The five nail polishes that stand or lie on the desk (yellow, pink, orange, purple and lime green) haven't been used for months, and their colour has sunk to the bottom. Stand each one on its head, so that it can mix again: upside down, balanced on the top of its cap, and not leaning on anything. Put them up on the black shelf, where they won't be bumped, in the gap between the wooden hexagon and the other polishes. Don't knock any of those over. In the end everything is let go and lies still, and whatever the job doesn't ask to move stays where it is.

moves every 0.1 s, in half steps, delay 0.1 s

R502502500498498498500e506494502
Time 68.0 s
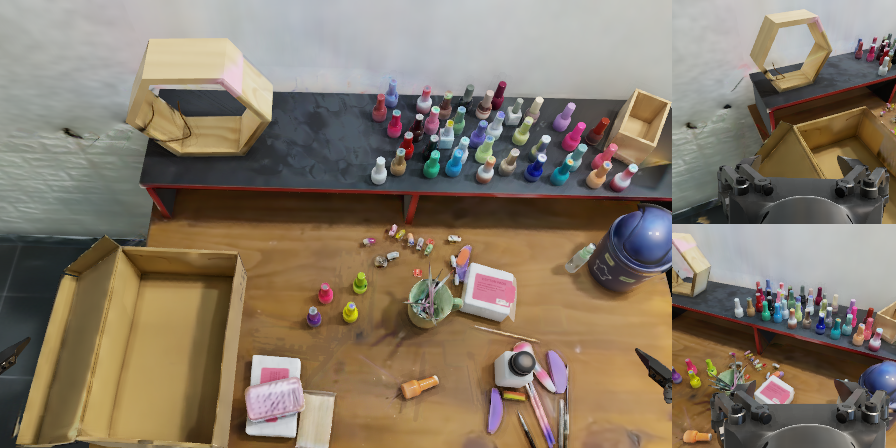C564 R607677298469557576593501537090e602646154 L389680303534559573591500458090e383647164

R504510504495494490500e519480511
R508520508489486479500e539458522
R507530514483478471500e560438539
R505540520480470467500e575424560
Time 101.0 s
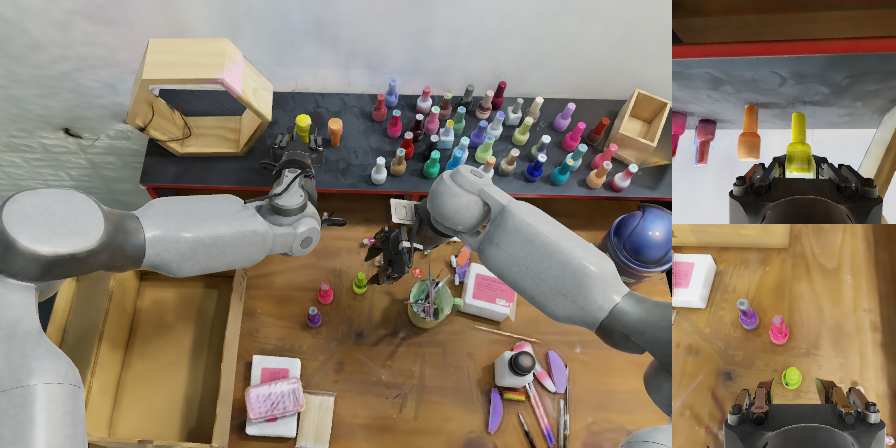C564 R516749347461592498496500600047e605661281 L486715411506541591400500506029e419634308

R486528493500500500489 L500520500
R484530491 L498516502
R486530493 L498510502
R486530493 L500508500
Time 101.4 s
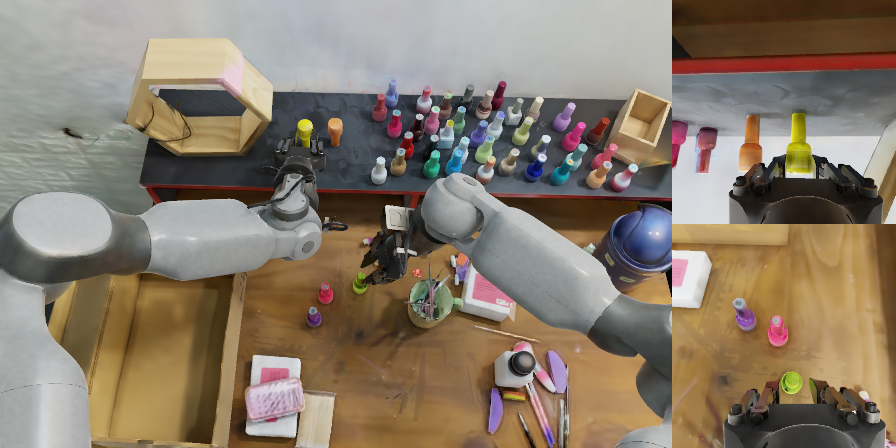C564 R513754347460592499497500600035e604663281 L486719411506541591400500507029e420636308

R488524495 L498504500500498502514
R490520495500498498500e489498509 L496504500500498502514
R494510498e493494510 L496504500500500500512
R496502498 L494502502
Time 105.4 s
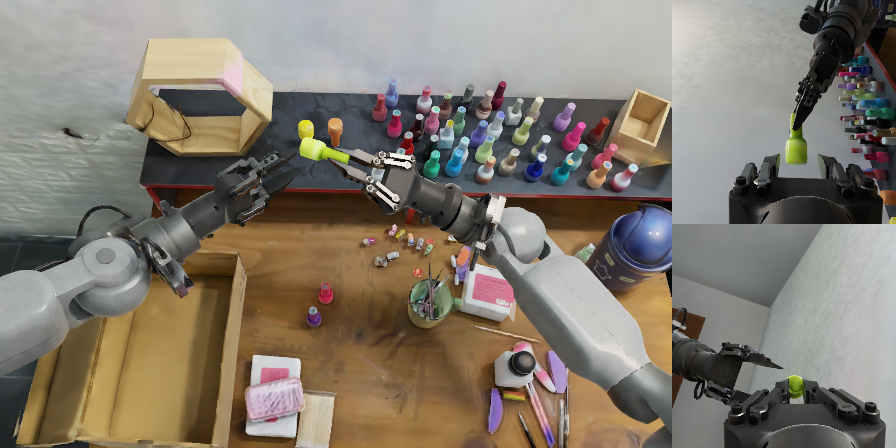C564 R498663359410463525534477591016e610680260 L488665358579506561498600493046e363632258

L498496502
hold
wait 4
R496500498 L506500504
R492498494 L510500509
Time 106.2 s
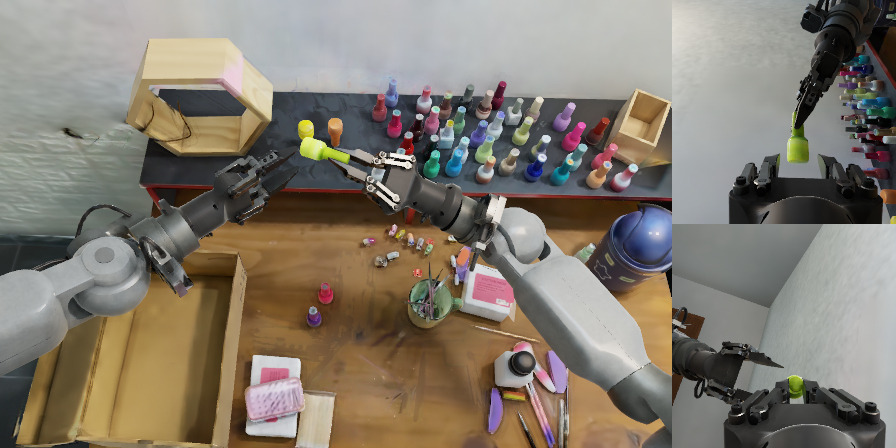C564 R498663359410463525534477591016e610680260 L487664358579505561498600493046e363632258

R489498487 L513500511
R487500485e491520489 L513500513
R487502487e487524487 L513500511e511488523
R487498489 L511502511e511486523
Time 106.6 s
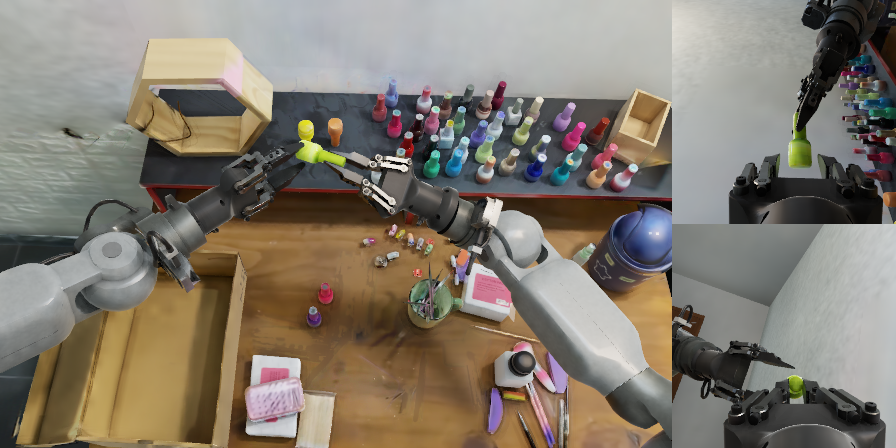C564 R497663358410464525535477591016e609681258 L490664360579505561499600493046e364632261

R488500491 L510502509
R492500494 L506502506
R494500496 L504500504502500500460
R496500498e492512496 L502502502500500500460
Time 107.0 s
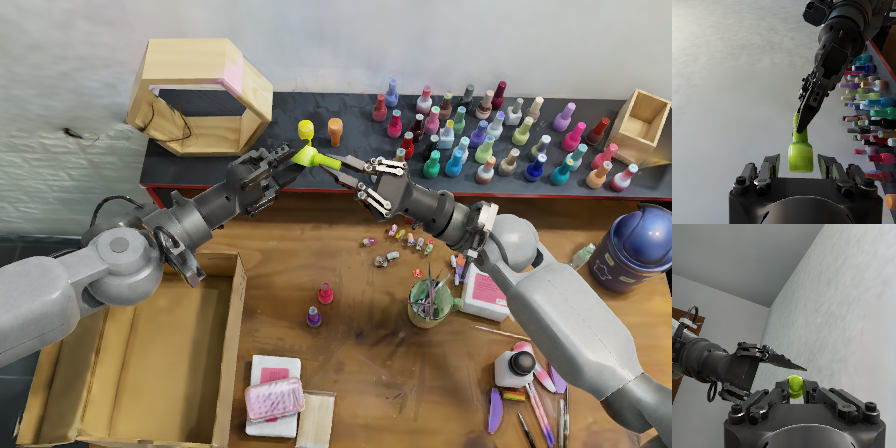C564 R495663357410463525535477591016e608683257 L491664361579505561498600493041e365631264

Re492510498 L502502502500500500465
L502500500500500500474
L502500500500500500474
L502500500500500500474
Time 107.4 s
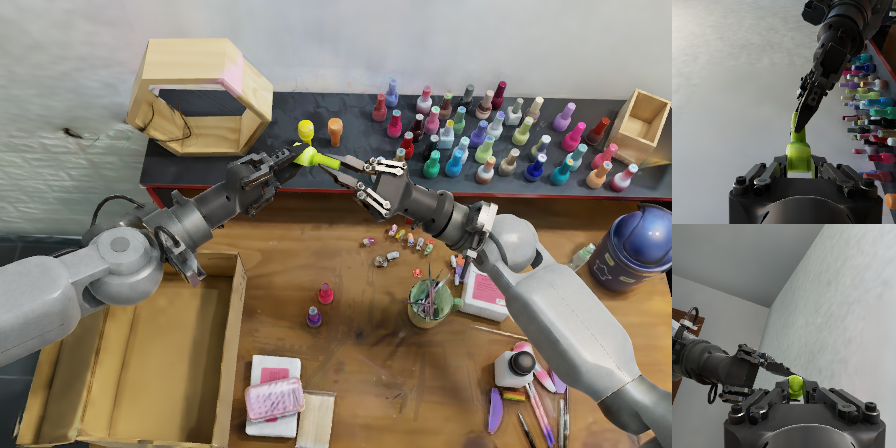C564 R495663357410463525535477591016e608684257 L491664361579506561498600493027e365631264

R498502498498498500517
R498502498500498500517
R498502498500498500514
hold
hold
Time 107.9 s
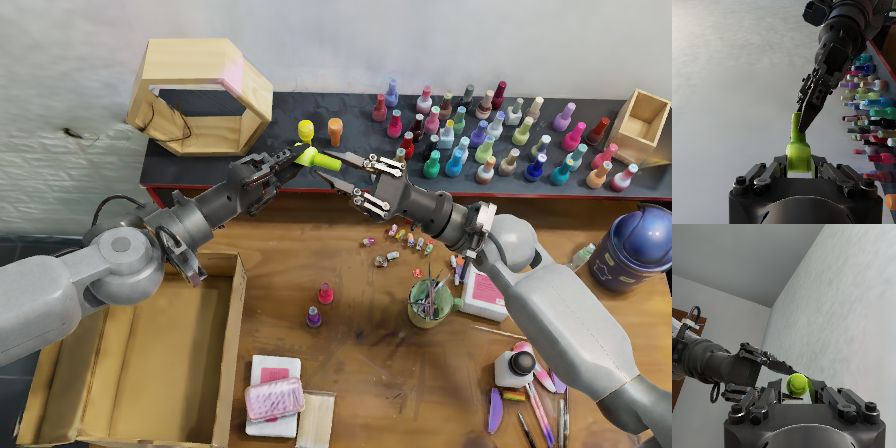C564 R495663356410463524534478591031e607684257 L491664361579506561498600493027e365631264

hold
hold
R508492500500500500518 L492494504
R514488501500500500518 L486490505
R526480499500500500513 L473482511
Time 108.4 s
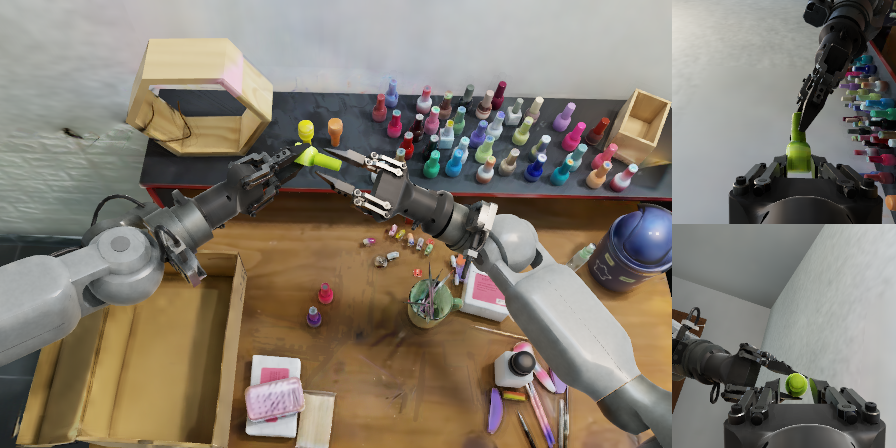C564 R495663356410463524534478592041e608684257 L491663361579505561499600493027e365630264

R532476500 L465478512
R524482499e507502488 L475484511
R510492499e499508490 L490494505
hold
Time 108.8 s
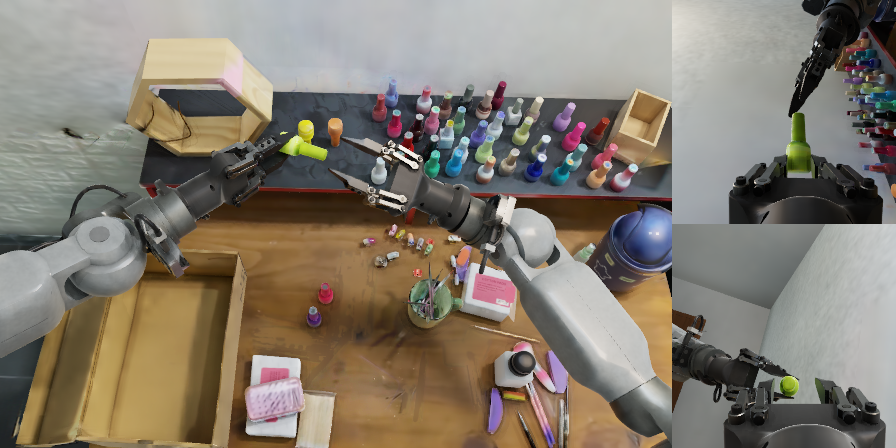C564 R500659357410463524534478591048e610683256 L486660363579505561499600493027e364629260

R496504496
R498502498
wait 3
R490510497500498496500e500500500
R470538490497494486500e498498508
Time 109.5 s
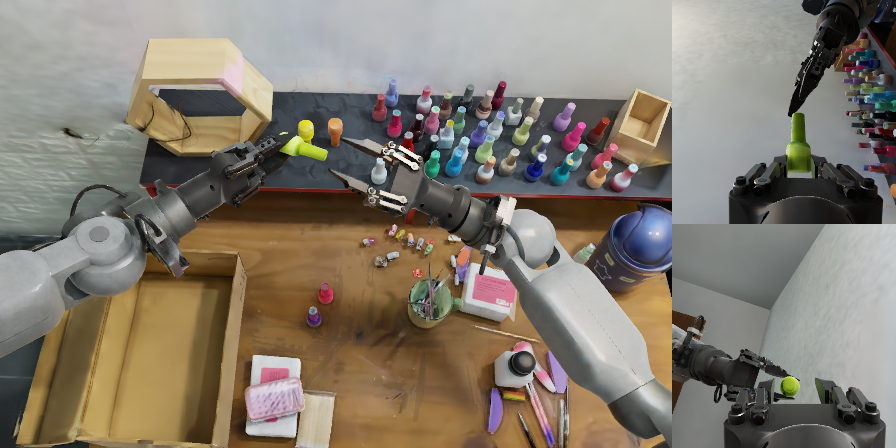C564 R500659356410463524534478592048e609683255 L487660363579505561498600493027e364629260

R445576483489488471500e495496516
R429612474486482459500e493492524
R426640464485478449500e490490532
R436666461481478439500e488488537
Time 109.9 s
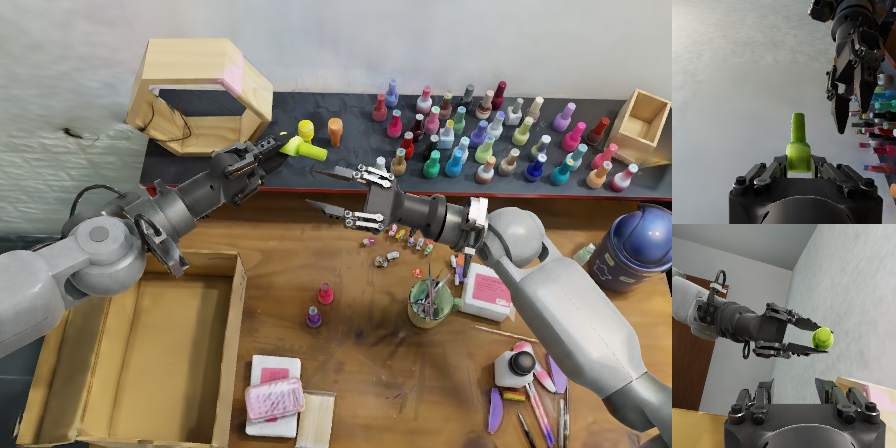C564 R489679352402488517519479596048e608682258 L486660363579505561498600493027e364629260

R456680460481480433500e486484539
R482682463484484431500e486482541
R510676470484488429500e486480541
R535662478486492431500e486478541
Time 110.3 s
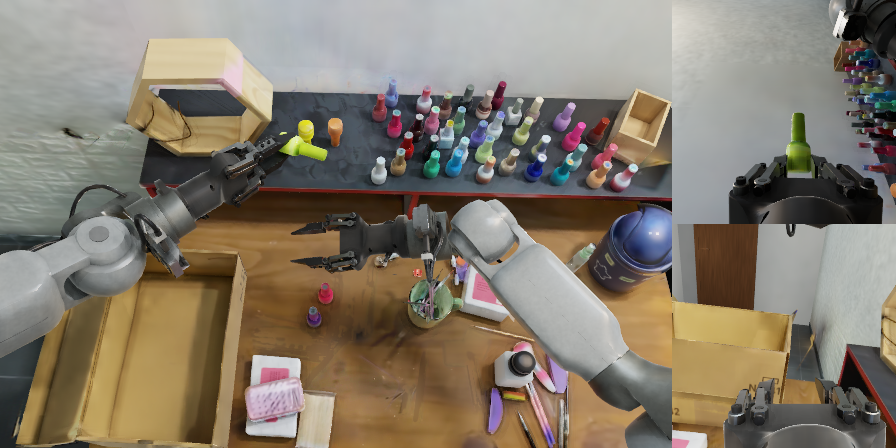C564 R482717343407538503499489599048e606680266 L486660363579505561498600493027e364629260

R553636489489496435500e486478539
R562614497493500442500e488480533
R560584505496502454500e489482527
R550556507498502466500e491486522
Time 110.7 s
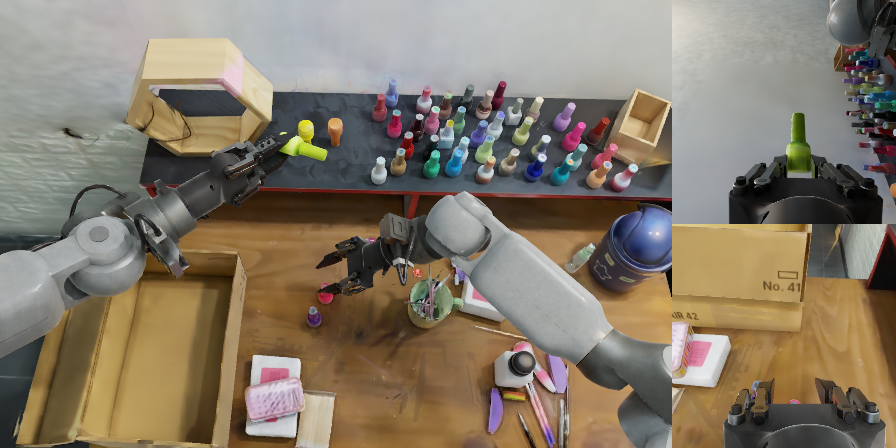C564 R493745341433574497495499600048e603676272 L486660363579505561498600493027e364629260

R534530508499502478500e495490514
R512510507500500492500e498494508
R502502504
hold
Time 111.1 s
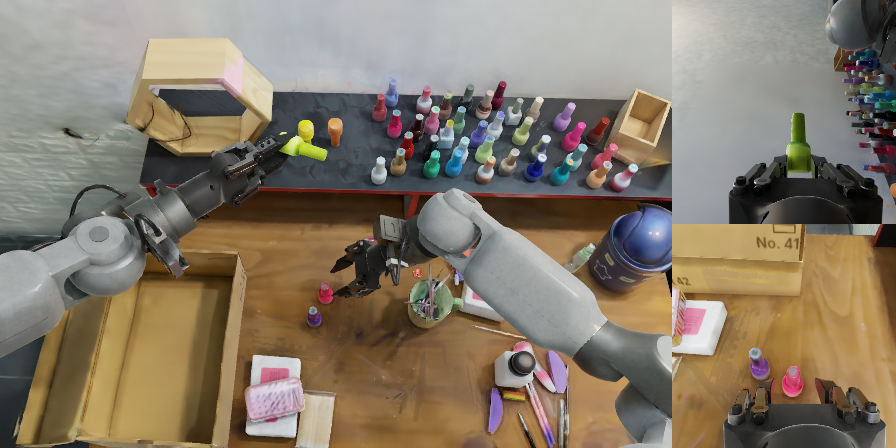C564 R499751341443582497495501600048e602675275 L486660363579505561498600493027e364629260

hold
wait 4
L504508504502500502490e504500506
L511530513505502512490e511500523
L525562525511506527490e524496547
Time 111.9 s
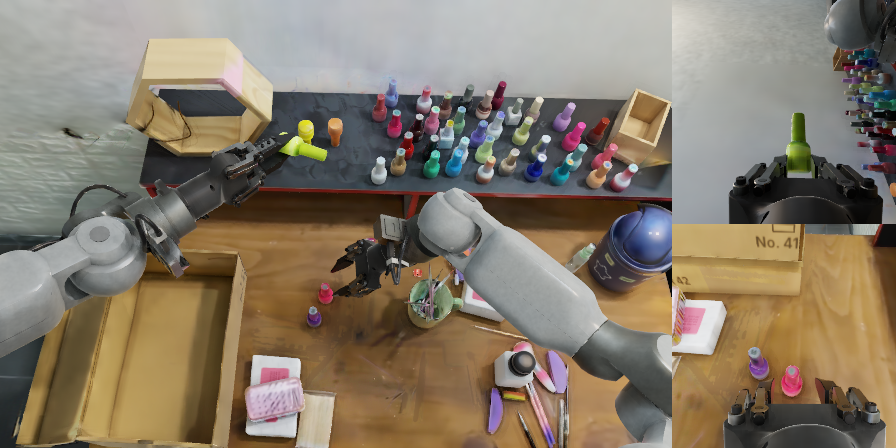C564 R499751342443582497495501600048e602674275 L487661364579506561496600494027e365629262

L532592536516510539490e537494568
L536614546522512547490e552490583
L537628554527514555490e565488593
L539632560533518564490e579486598
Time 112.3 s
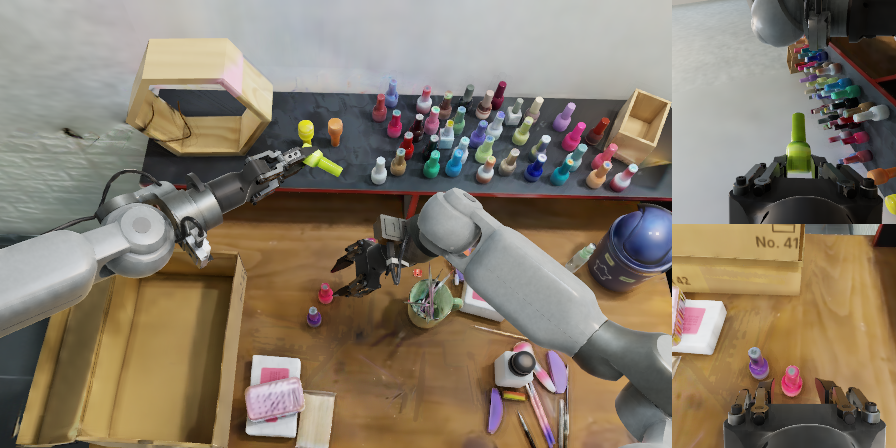C564 R499751342443582497495501600048e602674275 L493677369580519557473596506027e370628273

L535626566541522568490e589482597
L530614570547526568490e599480591
L528598572549528567490e606480582
L530574574551528563490e606480572
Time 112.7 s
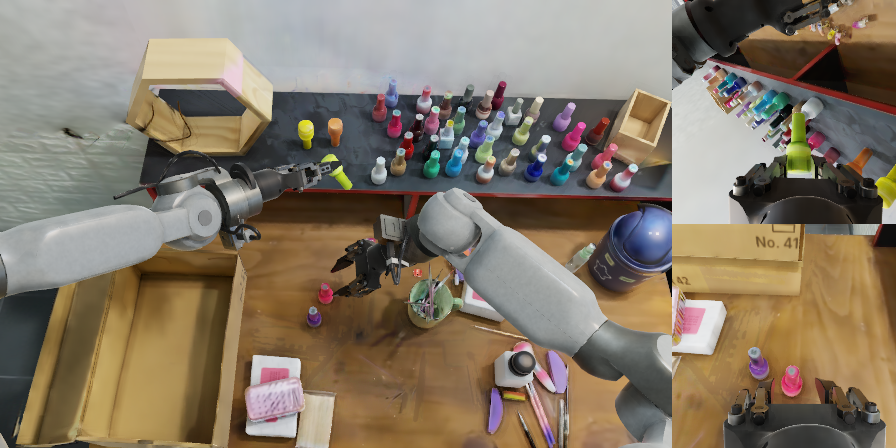C564 R499751342443582497495501600048e602674275 L502705382574543552434562543027e390624294

L532550572549530557490e603480559
L533532564545528550490e596482545
L527516557542524542490e580484534
L526506541533520530490e561488523
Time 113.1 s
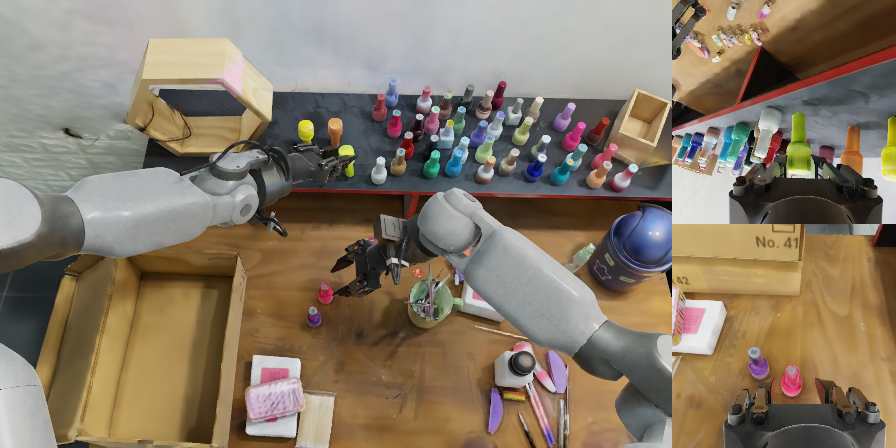C564 R499751342443582497495501600048e602674275 L509716394566552554431516570027e409621305

L517500527519512517490e537494512
L505498512508504506490e516496505
L502498504
hold
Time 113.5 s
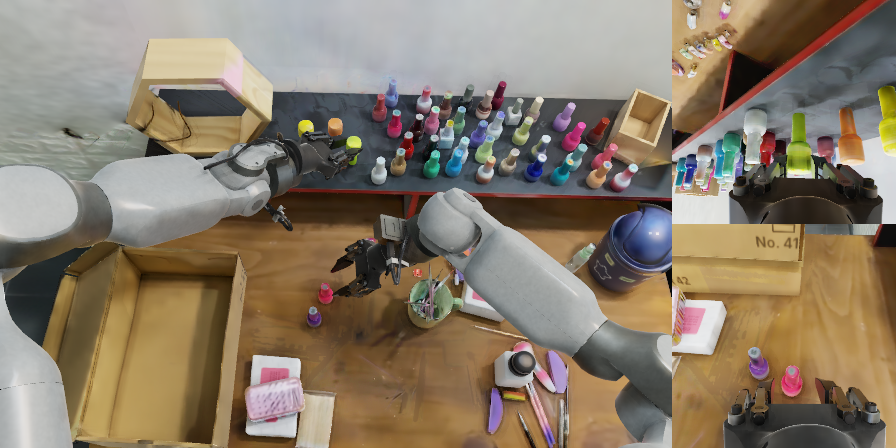C564 R499751342443582497495501600048e602674275 L511716399564553555435500576027e417619307

L504498500
L504498500
L504498500
hold
hold
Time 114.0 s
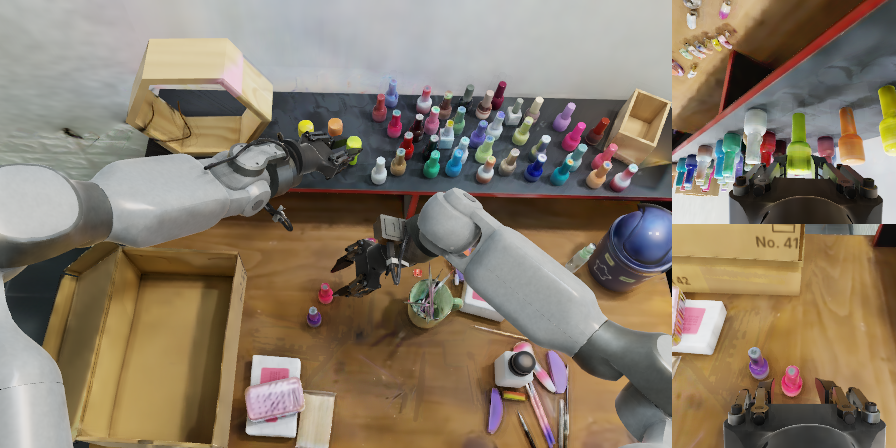C564 R499751342443582497495501600048e602674275 L512716398565553555435500576027e417619307

hold
hold
R492508498500500500485 L502508500
R486516497500500500485 L502516498
R482524495500500500489 L502520496
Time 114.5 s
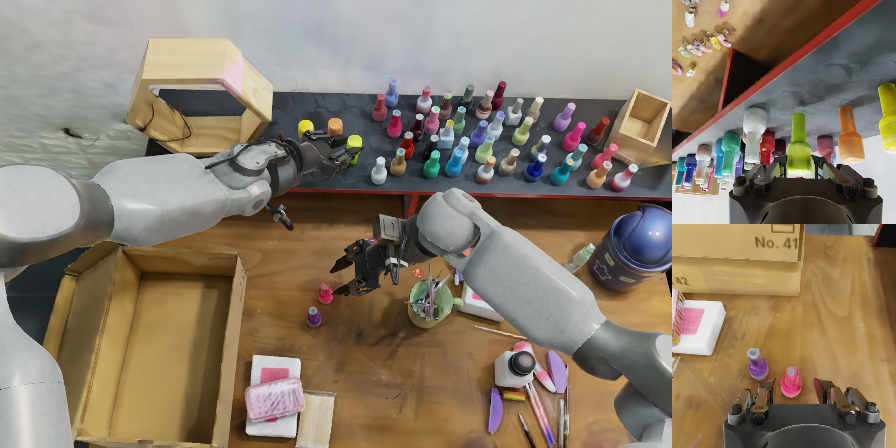C564 R498751342443582497495500600041e602675275 L512716399565552555435499576027e417620307

R482528493 L500520496498502502490
R482528493 L500514498
R482528493 L500510498
R486524495 L500510496498500500516
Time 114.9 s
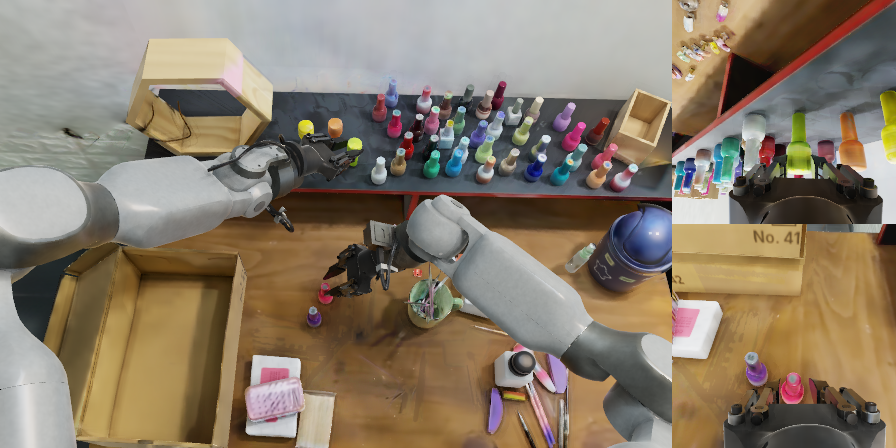C564 R495756341443582497495500600034e599677276 L512718399565553555435499576027e418621308

R488520495 L500506496498500500516e492512498
R494510498 L500504496500500500514
R498506498 L498504498500500500505
R502504498500500498465 L494502492
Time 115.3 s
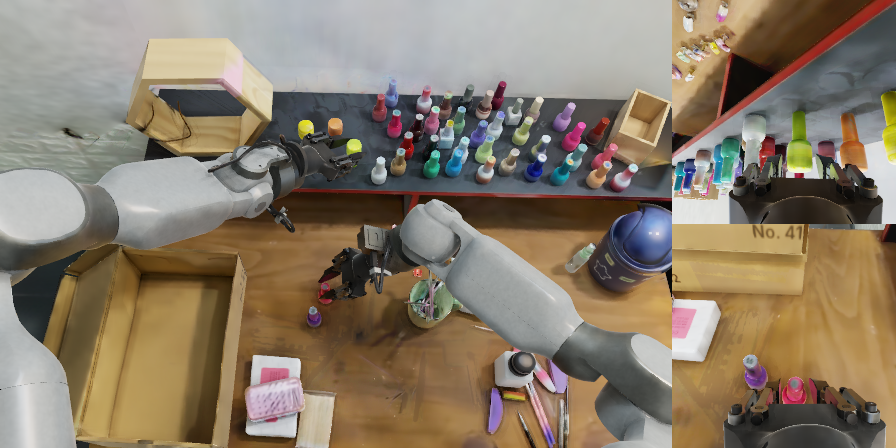C564 R493758341443582497495500600034e597678276 L512719399564553555435499576042e417622308

R502504498500500498465 L491496488
R500502498500500500476 L485488485
R500500498500500500484 L481484487
R500500500500500500484 L481482485
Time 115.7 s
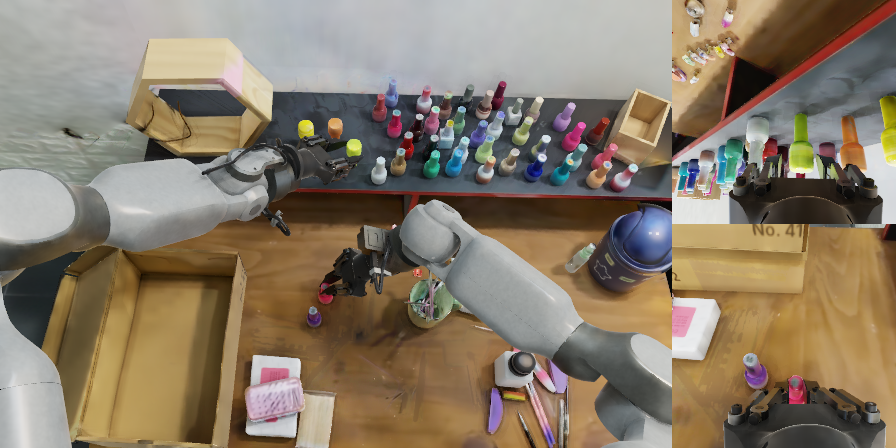C564 R493759341443582497495500600017e597678276 L510718397565553554436500576042e415620307

R500500500500500500484 L483482485
R502488500 L483480483496498496500
R502474500 L481480483492496492500
R506446502499504516490e531484488 L471472474487494483500
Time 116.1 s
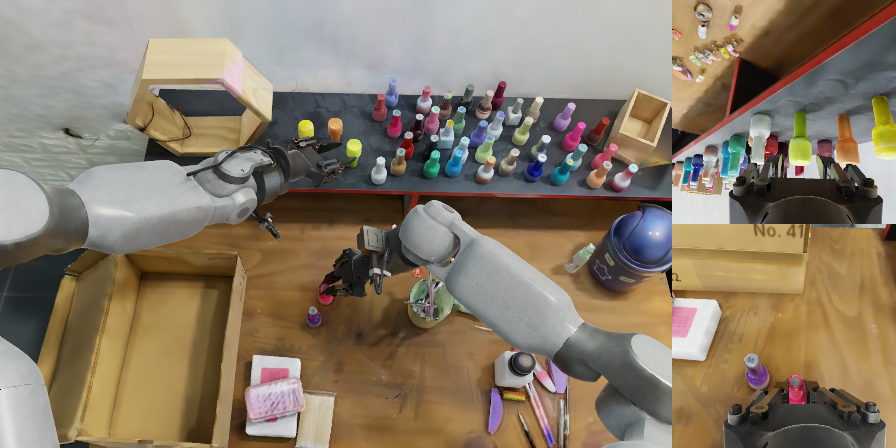C564 R493758340443582497495501600017e598678275 L506715394565553554435503576042e410617304

R512424509498506532490e544486470 L466462466483492477500
R527424513496510536490 L462456464481490475500
R525428511494510536490 L466456462481490473500
R520430509496510536490 L470454462481492473500
